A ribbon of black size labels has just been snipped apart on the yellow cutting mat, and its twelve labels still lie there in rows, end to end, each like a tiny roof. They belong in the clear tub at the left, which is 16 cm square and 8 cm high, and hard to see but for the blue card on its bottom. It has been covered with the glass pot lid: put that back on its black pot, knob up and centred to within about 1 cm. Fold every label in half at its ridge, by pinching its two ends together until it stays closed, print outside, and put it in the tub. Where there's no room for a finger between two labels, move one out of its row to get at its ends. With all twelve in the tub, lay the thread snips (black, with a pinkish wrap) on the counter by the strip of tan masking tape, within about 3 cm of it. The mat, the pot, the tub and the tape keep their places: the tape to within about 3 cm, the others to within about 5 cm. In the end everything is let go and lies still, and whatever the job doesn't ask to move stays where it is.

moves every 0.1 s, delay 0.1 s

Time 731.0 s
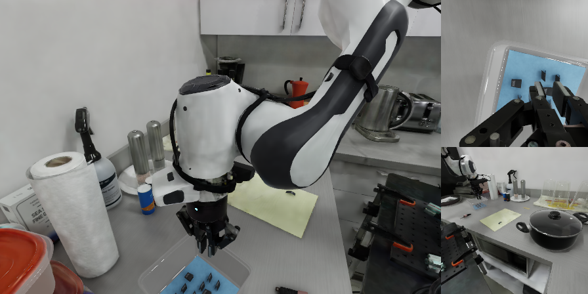C528 R497600332499600502590502456017e593470354

R550493535497499499531
R548497533497499500528
R546498531496499501520
R545498531496499501511
R544498530497499502500
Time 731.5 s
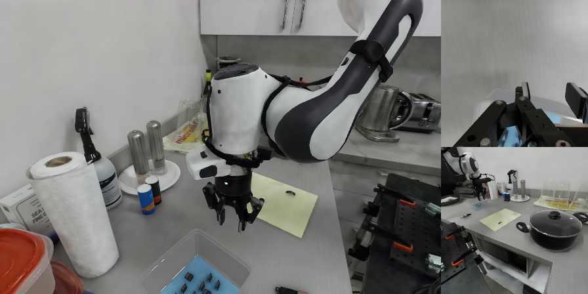C528 R511600347502600503590500456048e602462359

R543498530497499502500
R543498530497500502500
R542499531497500502500
R542499532497500502500
R542500533498499502500
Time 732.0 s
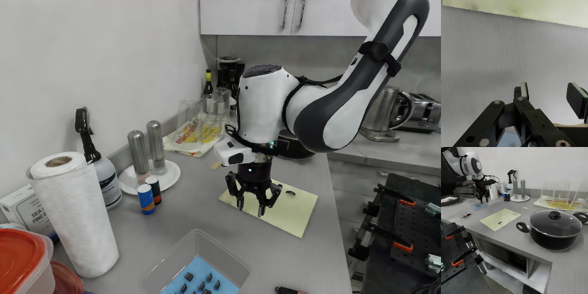C528 R524602360502600502590499456048e609458362

R541500533498499502500
R541500533498500503500
R540500532498500503500
R540500532498500503500
R540500533499500503500
